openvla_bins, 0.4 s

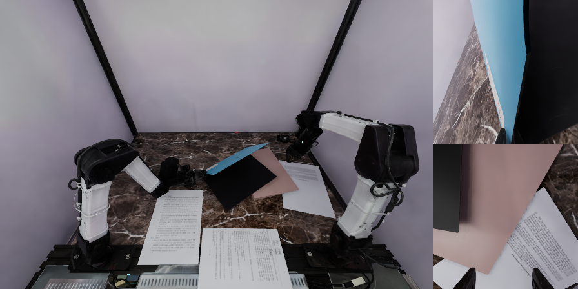R 362 65 770, -14 66 74, 77 -40 50, 50. L -77 142 800, 74 -8 67, 18 98 -9, 5. Camera 675, -1 -76 -65

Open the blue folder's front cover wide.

127 129 128 127 126 129 133 106 124 125 107 115 79 0
